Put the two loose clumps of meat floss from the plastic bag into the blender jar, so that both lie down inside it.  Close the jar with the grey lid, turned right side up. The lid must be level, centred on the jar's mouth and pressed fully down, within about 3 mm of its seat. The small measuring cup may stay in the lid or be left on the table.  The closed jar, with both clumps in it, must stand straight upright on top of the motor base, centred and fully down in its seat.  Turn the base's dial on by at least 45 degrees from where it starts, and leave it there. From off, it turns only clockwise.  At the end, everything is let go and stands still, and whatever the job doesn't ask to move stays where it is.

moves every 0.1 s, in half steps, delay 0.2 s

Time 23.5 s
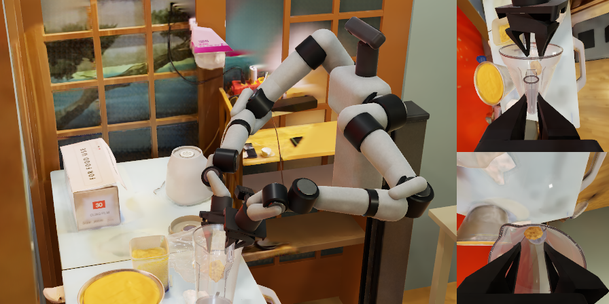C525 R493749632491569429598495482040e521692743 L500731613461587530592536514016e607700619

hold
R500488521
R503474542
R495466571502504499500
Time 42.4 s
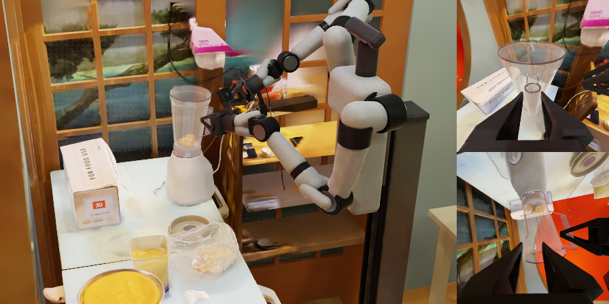C525 R495713793416551482512486402034e605637815 L481715770429515568569502572034e573736683

hold
hold
L514496485
L531494471
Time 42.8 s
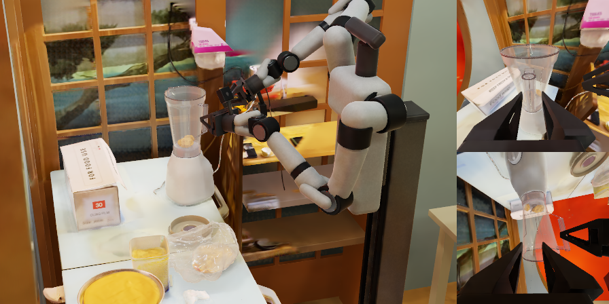C525 R495713793416551482512486402034e605637815 L481714770428514568569502572035e573737682

L551492452
L559494444
L557520435484498500500
L548546432470496502500
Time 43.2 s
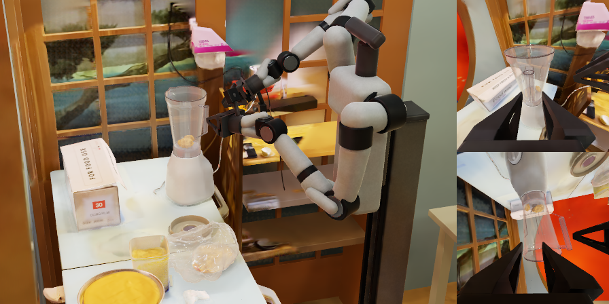C525 R495713793416551482512486402034e605637815 L487712763428513569569503572035e578738676

L533580424449492511500e529478410
L523602417436488515500e520464406
L521612419429490516500
L513606414429488518500
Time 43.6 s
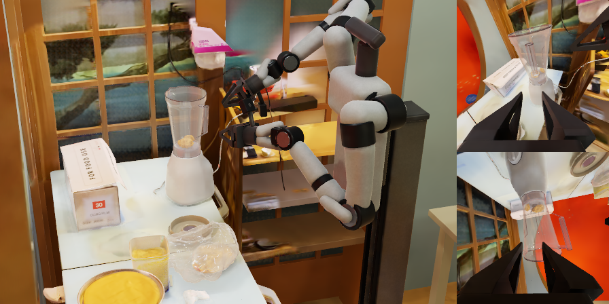C525 R495713793416551482512486402034e605637815 L496722750426525562567523571035e584736662

L501602415429488518500
L493600419429488518500
L478590423428490519500e484482491
L472584428430490520500e481492507
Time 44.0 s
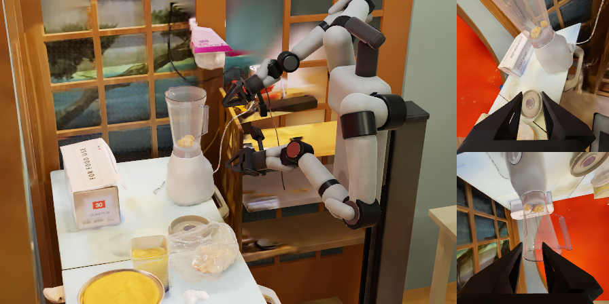C525 R495713793416551482512486402034e605637815 L500747734418543537557565551035e584727649

L472586436433490517500
L470580444433492517500
L461562452445492518500
L466556466460494516500e490522537
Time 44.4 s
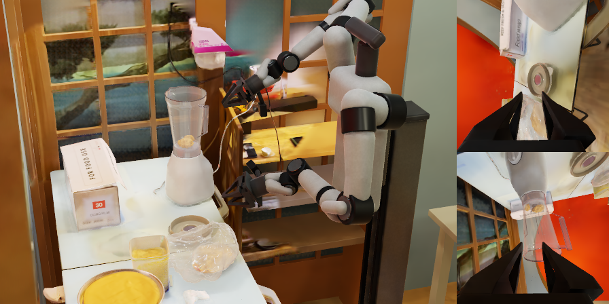C525 R495713793416551482512486402034e605637815 L496764721412546512548586520035e580725649

L484542489481498509500e512528530
L504540501
L503518505
L493496502
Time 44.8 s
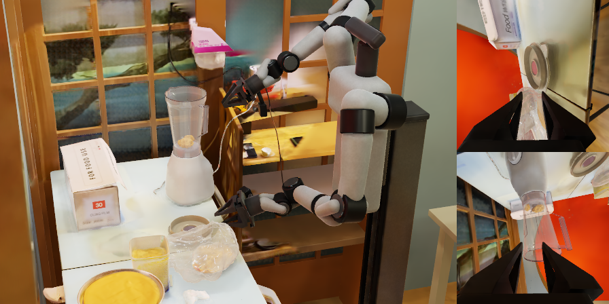C525 R496713793416551482512486402034e605637815 L491776714409540498540591499035e577727655

L493490502
L494492500
L494492500
L494492500
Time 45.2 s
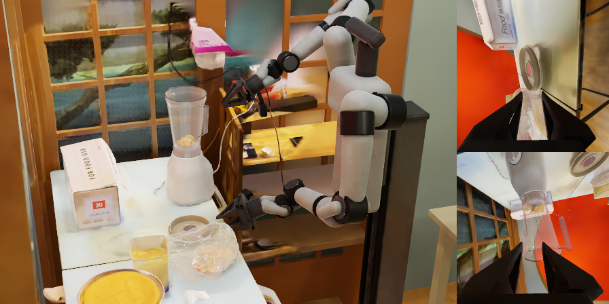C525 R496713793416551482512486402034e605637815 L492778715409542499542591500035e578728655

L496494501
L496494501
L498496501
hold
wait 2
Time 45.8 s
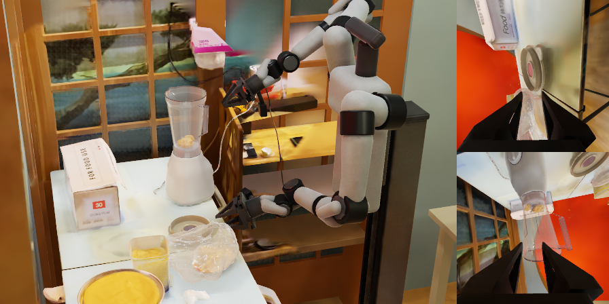C525 R495713793416551482512486402034e605637815 L492777716409541499541591500035e578728656

hold
L495506503500500500540
L488512505500500500540
L481520509500500500532
L478524513502500501513
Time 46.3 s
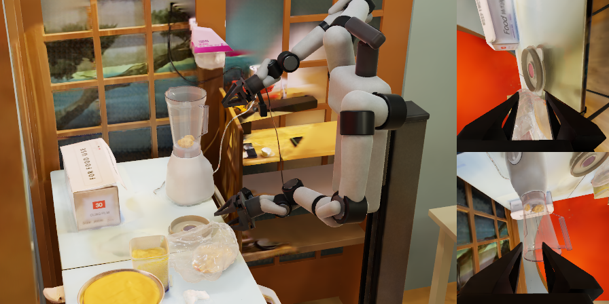C525 R495713793416551482512486402034e605637815 L490777716408540499540592500058e578729656

L473522513502500499505e507522529
L466518511e503520528
L459516507
L455514506
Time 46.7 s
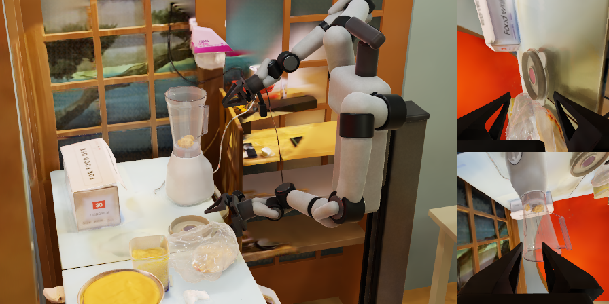C525 R495713793416551482512486402034e605637815 L484779717407538499538593500079e577731661

L462506504
L472504503
L487506503
L496508499
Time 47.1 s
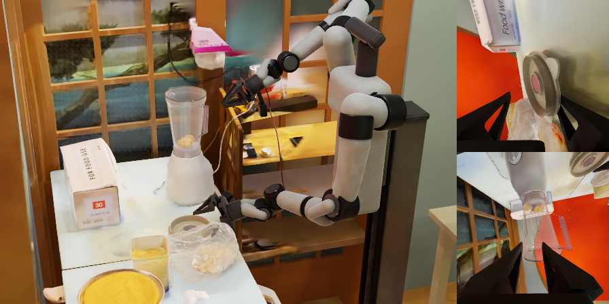C525 R496713793416551482512486402034e605637815 L475780718408538499538592500079e574731665

L502508501
L502508501
L502506501
L502504499
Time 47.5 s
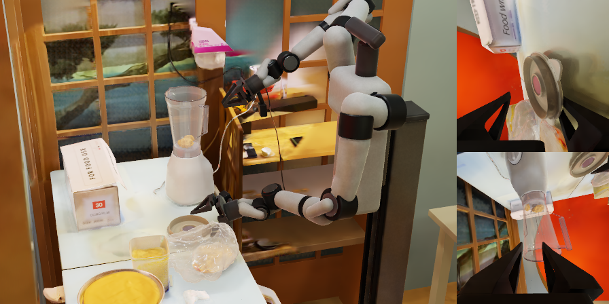C525 R496713793416551482512486402034e605637815 L475780718408538499538592500079e573731665

hold
hold
R500500500500500500528 L500502500500500500460
R500500500500500500528 L500502500500500500460
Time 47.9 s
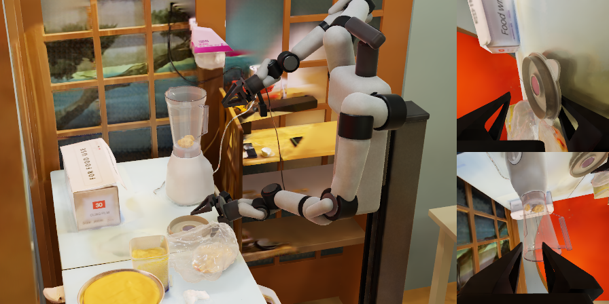C525 R496713793416551482512486402034e605637815 L475781718408539499539592500079e573731665

R500500500500500500517 L500500500500500500460
L501502498500500500460
L500500500500500500470
L500500500500500500476
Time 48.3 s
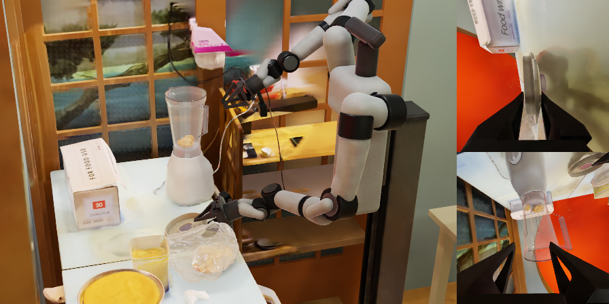C525 R496713793416551482512486402061e605637815 L475781718408540499540592500028e573731665

L500500500500500500476
L500500500500500500476
L500480500
L500460500
R512492487497502495500 L503440497512498501490
R524482473492506492500 L504428499524498504490
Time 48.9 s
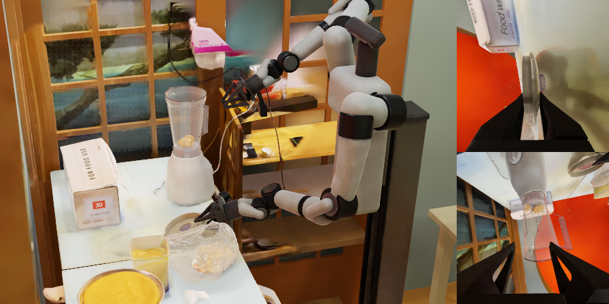C525 R496713793416551482512486402061e605637814 L475780717409541499541591500025e573731664

R538468454487508488500 L513434499546498507490
R543458450485508487500 L519446491562496507490
R548458447481510484500e578524474 L529456492569494505490
R547458449482512483500e581550483 L535462499572496503490e603548512
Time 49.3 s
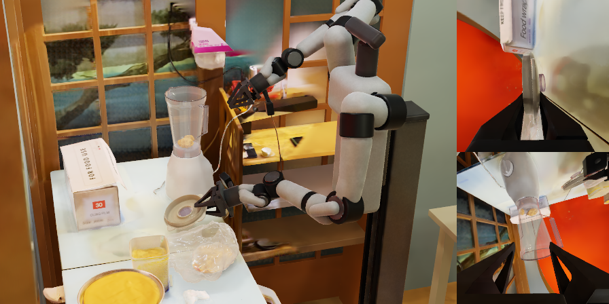C525 R502711787420557481507479403061e612638812 L475766718407537508537590523025e578731659

R537456442483510487500 L531456500573496506490e604550529
R530460436484508489500 L531456500574496504490
R522468436485506487500 L534462505574498502490
R513470431484504489500 L529452500574498502490e580528549
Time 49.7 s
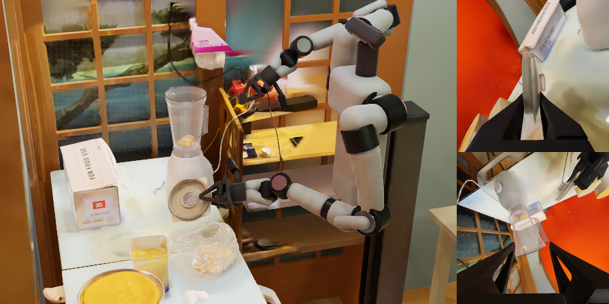C525 R510704777427565481495467406061e625646809 L480756717406525521533568565025e596739661

R504482426485504487500 L526450495571498499490e574524556
R497490422485504487500 L530452504574502496490
R484496423487504488500 L529448506575506492490
R480504422487504486500 L526444497571506491490
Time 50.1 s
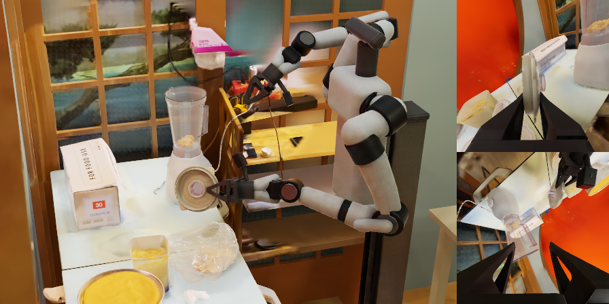C525 R512700763433570477485456411061e622654814 L486746717406511532534521592025e611744669

R474512420487504486500 L526446497570508488490
R471518417488504484500 L527446501571512484490
R471522417488502484500 L527452499571514482490
R470522421490502485500 L527448499571516484490e519502528
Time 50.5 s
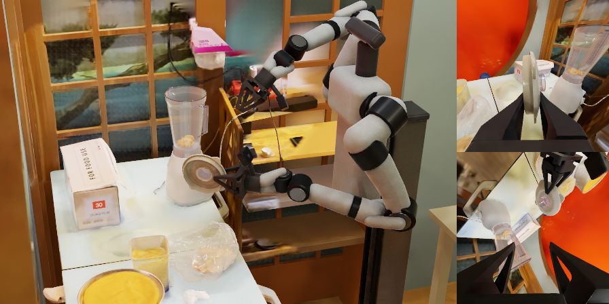C525 R507701751437573473477450417061e606647819 L491737716408502539538477590025e618745676

R469524425488504484500 L526448497569516484490e510498493
R468520421486504484500 L526450497567516483490
R478518436489504487500e410470465 L519462497549512487490
R486514455494502492500e441474465 L513474497531508492490e493486434
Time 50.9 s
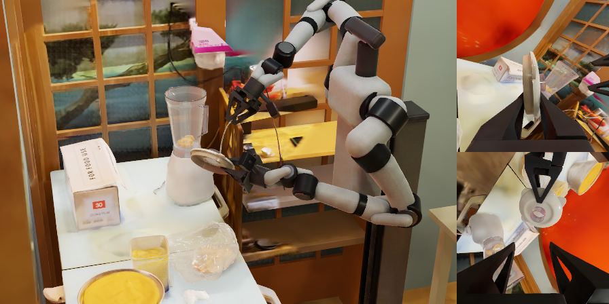C525 R500705734444577469467445423061e581638817 L497726716413488548541427555025e622745678

R492498475 L507488498514504496490e494492461
R491488487
R499496496
R499496498
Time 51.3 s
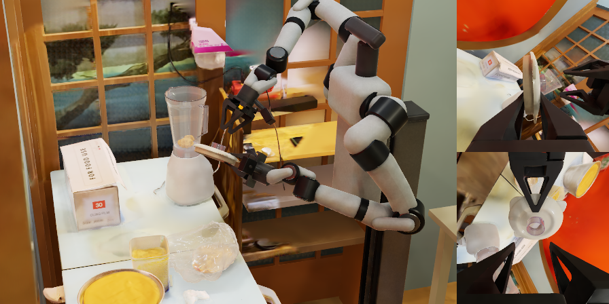C525 R498707729447579468465445424061e571635813 L498722715414484549540419544025e622743669

hold
hold
hold
R494510490
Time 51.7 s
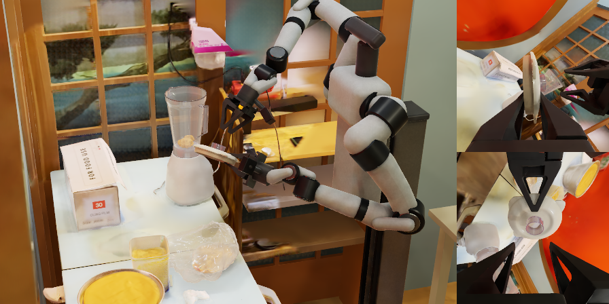C525 R498707729447578467465445424061e570635813 L498722715414485549539419544025e622743669

R491522481499500502500
R485536473501500502500
R481544470501500502500
R478542473
R481540478e449502467
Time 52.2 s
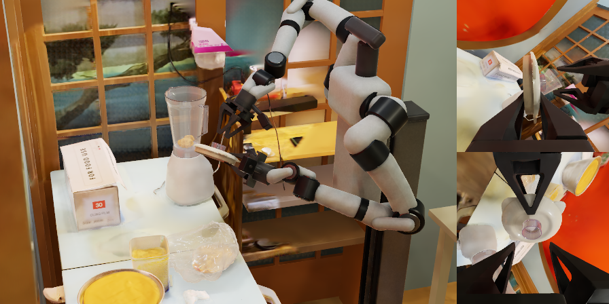C525 R495711725445577468464443426061e563635810 L498722715414485549539419544025e622743669

R483526485e466498474
R491518489
R496508493
R498506499
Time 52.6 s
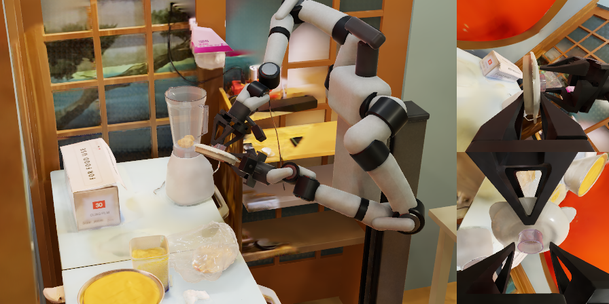C525 R491717721444576468466443425061e554636805 L498722715414485549539419544025e622743669

hold
hold
hold
R501502498500500500460
R500502500500500500460
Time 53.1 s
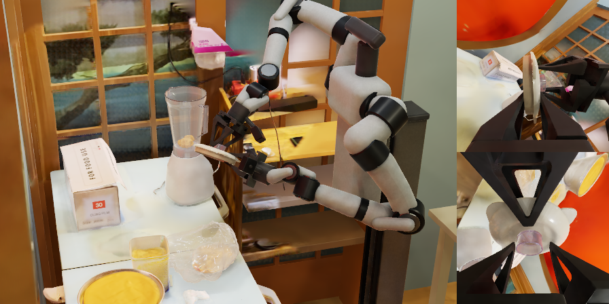C525 R491717721444577468465443425061e553636804 L498722715414485549539419544025e622743669

R501500498500500500460
R501500498500498500460
R501500498500498500460
R498498499499500502460
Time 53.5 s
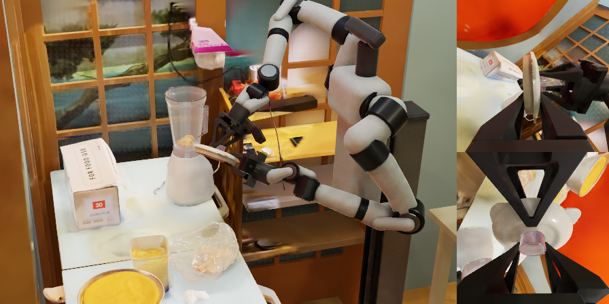C525 R491718722445577468465444425042e553636804 L498722715414485549539419544025e622743669

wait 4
L499500502500500500531
L499500502500500500531
L500500500500500500528
L497502495498500499509
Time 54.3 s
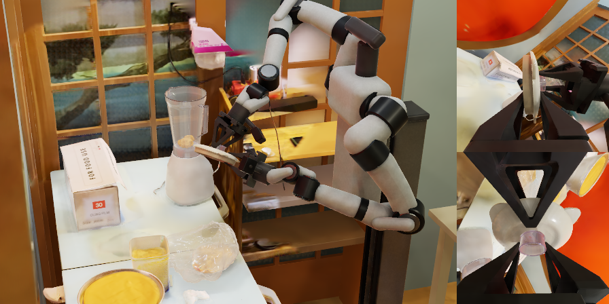C525 R491718721445577468465443425042e553636804 L498722716414485549539419543047e622743669

hold
hold
hold
L516504488
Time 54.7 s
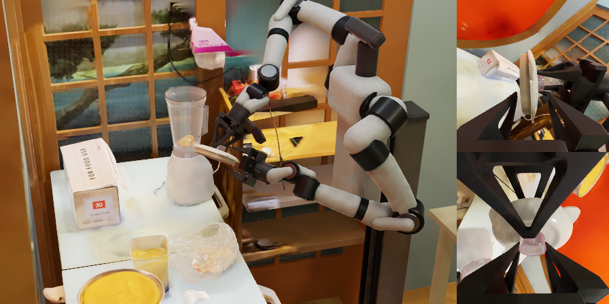C525 R491718721445577468465443425042e553636804 L498722716414485550540419543054e621742666

L533508480
R485498510 L554520471494500498500
R470494519 L566524462494500498500
R463462535508502494490 L553522465492502498500e476372383
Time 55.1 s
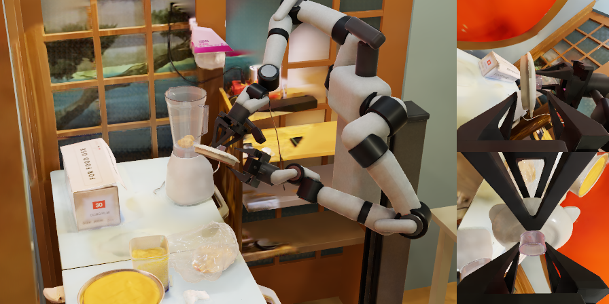C525 R491718721445577468465443425042e554636805 L502721713414482548540418542054e620734651

R468432547513506489490 L534512474494502500500e484416437
R473402553516508486490 L514502487
R479396554519510484490 L504502495
R482400557519510484490
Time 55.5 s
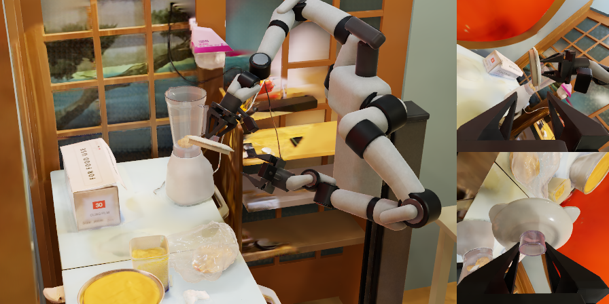C525 R486710728449582473462451422042e559634806 L512723708415484550541420543054e616714629

R484404556519508484490 Le478478488
R482422566517506482490 Le473472484
R479432569517506484490e504502509 L497494495
R475452576514508485490e495508511 L499496496
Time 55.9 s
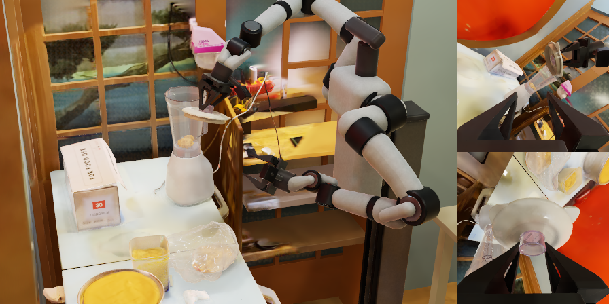C525 R482689740460591490453470417042e566630808 L512724709415484550540419543054e614711628

R474470580513508485490 L504506501
R470492593513508483490 L504504501e478476490
R466496592512506487490 Le472472488
R464498594510504488490 L497496497
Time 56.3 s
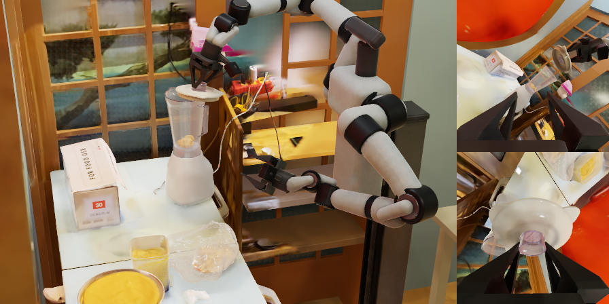C525 R477681754467594500448482417042e565630809 L512724708415484550541419543054e613709627

R463504596510504488490 L497496497
R462506599511504489490 L504504501
R463508598511504489490e465520505 L503504503e479478492
R471506569508502492490e468518504 Le475476491
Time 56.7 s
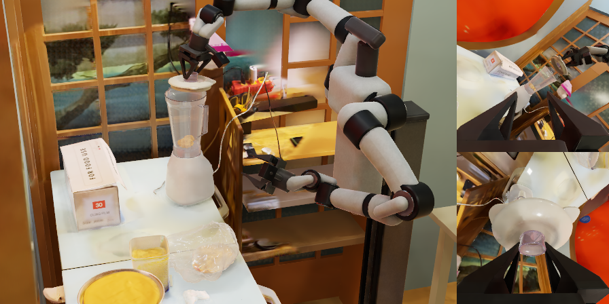C525 R469681773475596508444492417042e562632809 L512723708415483550541420543054e610706626

R482512551507504491490 L495496496
R494512528504502493490 L496492499
R498504508 L503502503
R500496494 L503502503
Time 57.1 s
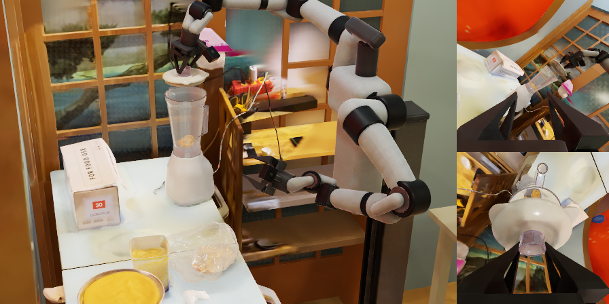C525 R464682787480597514442500419042e557634809 L512724708415484550541420544054e607704625

R499496496
R501496496
R501496496
R501498496
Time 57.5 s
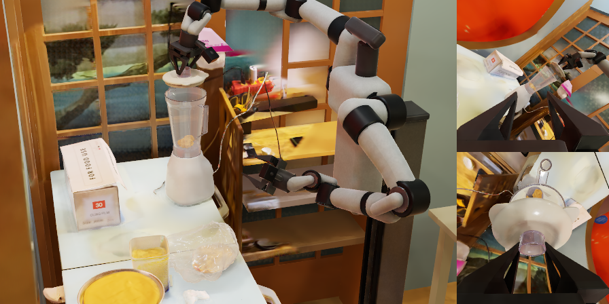C525 R464683787481597514442500419042e556635809 L512724708415483550541420543054e607704625

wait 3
R501506496
R502516492
R504528487
R504534485
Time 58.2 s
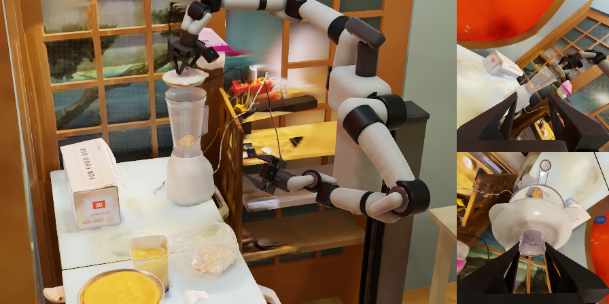C525 R464682786481597514443500418042e557635809 L512724708415483550541420543054e607704625

R503536490
R502534492
R500532500
R501534502
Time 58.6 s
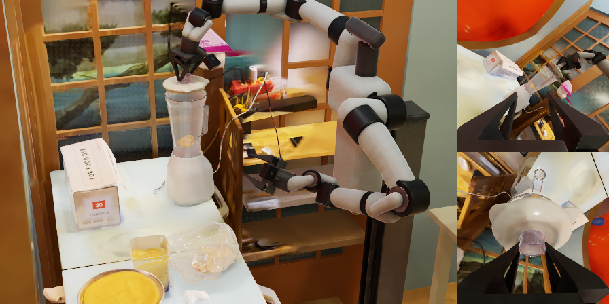C525 R465688782480597514443500418042e556635809 L512724708415484550541420543054e607704625

R498530506
R501532504
R501526504
R501520502
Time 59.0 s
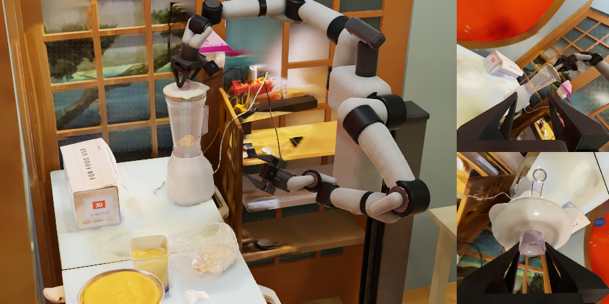C525 R465692782480597514443500418042e556636810 L512724708415483550541420543054e607704625

R500514500
R502512501
R502512501
R502512499
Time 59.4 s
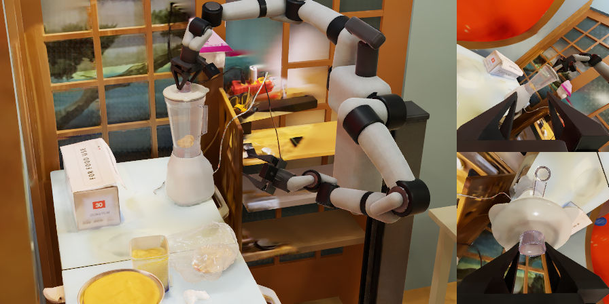C525 R464694783480597514443500418042e556636810 L512724708415484550541420543054e607704625

R502512499
R502512501
R502510501
R502506501
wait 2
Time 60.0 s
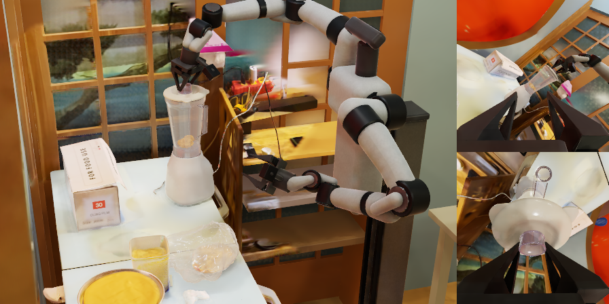C525 R465695783480597514443500418042e556636810 L512724708415484550541420543055e607704625

R500502500500500500521
R501502498500500500521
R502502501500500500520
R499498502500500500505
hold
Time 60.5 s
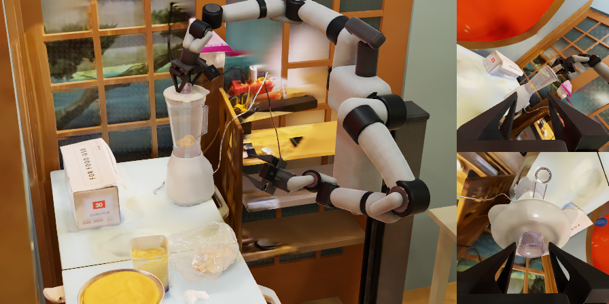C525 R465695783480597514443500418059e556636810 L512724708415484550541420543055e607704625

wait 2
R499480502
R500462500
R504444493503502503500
R504428478503502505500
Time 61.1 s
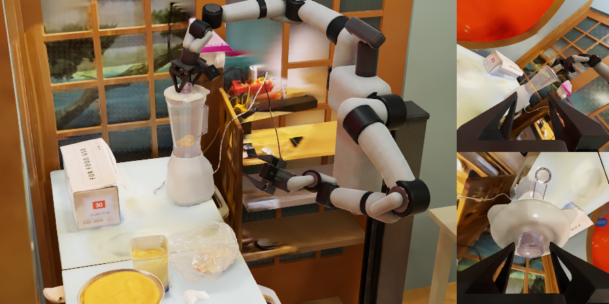C525 R465695784481597514443501418062e556636810 L512724708415484550541420543055e607704625

R522450429511502511500
R538480386520504516500
R548504364527502516500
R542504372524504517500
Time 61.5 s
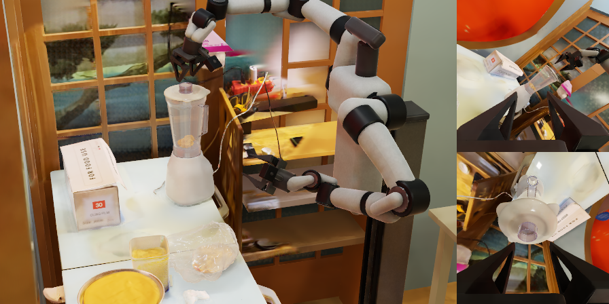C525 R468685776477595520439502421062e558633809 L512724708415484550541420543055e607704625

R532520393513504522500
R525536401501500525500e471502477
R512566427486498527500e474518495
R503590445474498526500
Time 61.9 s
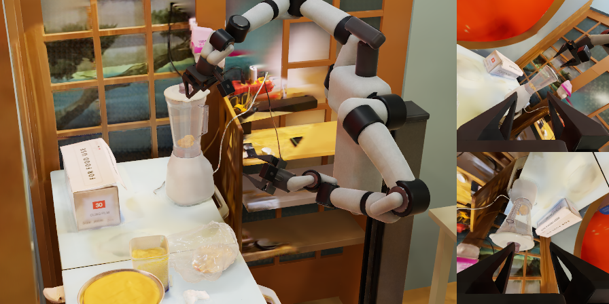C525 R475689752466588533436504424062e555631803 L512724708415484550541420543055e607704625

R497618466461498527500
R488622476452494530500
R485632486450494532500
R485636487450496532500
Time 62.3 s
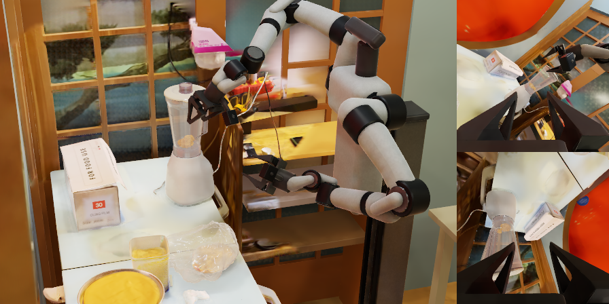C525 R475708741447584513440474425062e550638804 L512724708415484550541420543055e607704625

R491636487450496530500
R494636490453496528500e459630520
R500626508463504529500e469636516
R512618518467508528500
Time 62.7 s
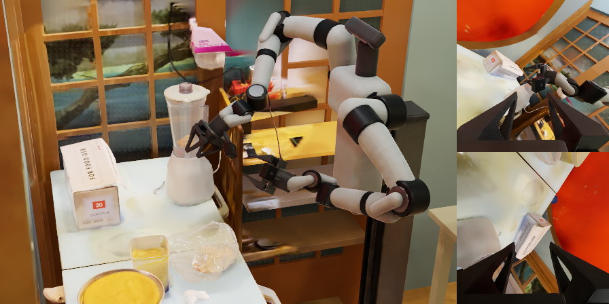C525 R472734738428568483454436439062e543655808 L512724708415484550541420543055e607704625

R528604533478514525500
R535592537485520525500
R546570550495528526500e529622506
R555558563503534526500e545620508
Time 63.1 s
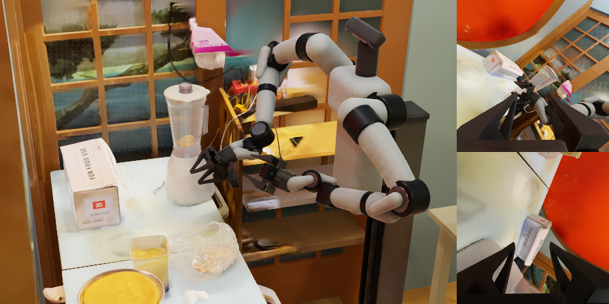C525 R474755743414546477467416456062e540680810 L512724708415484550541420543055e607704625

R575554573506538522500
R578548580509542521500
R568538577505536518500
R560536577502530515500
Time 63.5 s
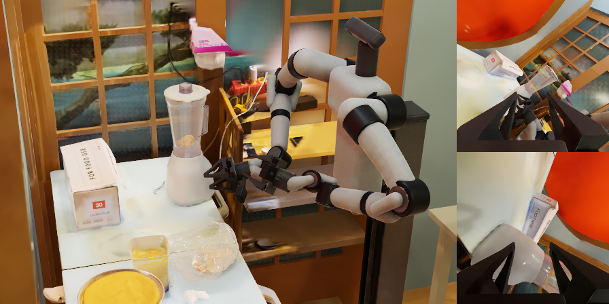C525 R484764757404527501475412460062e549702812 L512724708415484550541420543055e607704625

R545530579497522512500
R536528581492516508500
R519520574486504506500
R513520572482498503500
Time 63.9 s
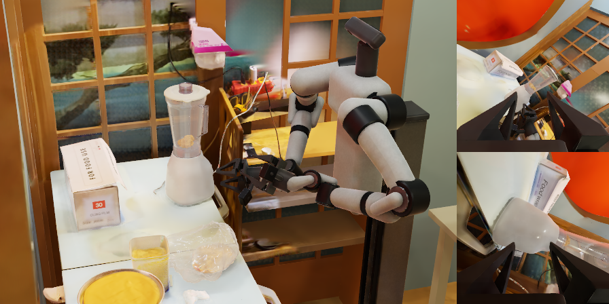C525 R492768773403515521479408466062e569718815 L512724708415484550541420543055e607704625

R511522572481496503500
R511526572479496500500e632526474
R512522555482500499500
R509520542486502498500
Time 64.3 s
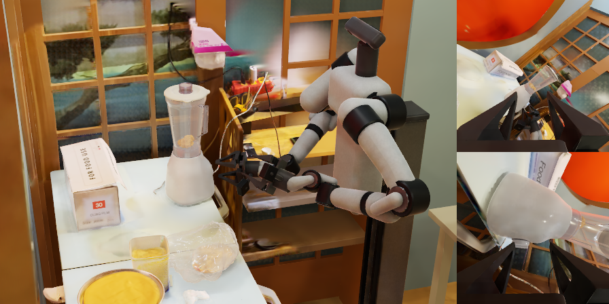C525 R490768787402509517487404476062e591721817 L512724708415483550541420543055e607704625

R503514519494500498500e528510483
R498500514e516508488
R499500504
R499502504
